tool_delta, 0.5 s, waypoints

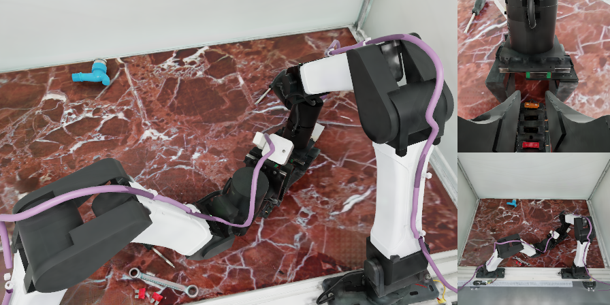R 103 714 412, -19 93 -30, -84 0 54, 53. L 101 649 404, 53 18 83, 85 -1 -53, 30. Camera 724, 0 83 56, 100 0 0

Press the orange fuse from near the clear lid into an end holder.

R476494517505489500459 L495500503500500500470
